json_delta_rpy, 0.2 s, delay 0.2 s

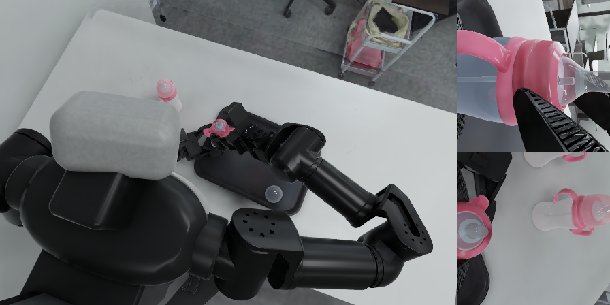R 335 -56 143, 32 63 -71, 89 -46 -1, 59. L 347 -69 47, 66 -69 -29, -73 -69 0, 58. Camera 30 -186 986, 27 9 -96, 32 -95 0

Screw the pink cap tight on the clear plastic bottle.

{"right": {"position": {"x": -0.2, "y": -0.4, "z": 0.0}, "rotation": {"roll": -0.1, "pitch": 0.4, "yaw": -5.4}, "grip": 0.19}, "left": {"position": {"x": 0.2, "y": 0.8, "z": -0.1}, "grip": 0.20}}
